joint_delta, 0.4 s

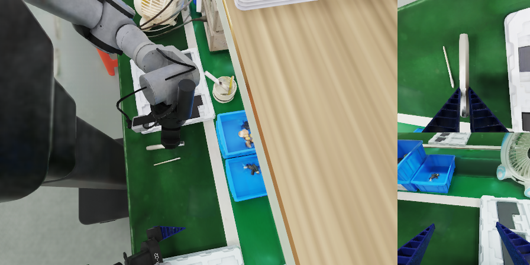R joints 52 -43 -4 -136 -26 16 -79, 243 -332 139, 82 11 -56, 14 -99 0, 103. L joints -37 18 -45 -101 48 95 -146, 233 -27 56, -21 -24 -95, 13 95 -27, 14. Camera 295 -197 707, 5 28 -96, 98 -18 0

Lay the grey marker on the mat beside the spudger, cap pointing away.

L487438469610453498437495
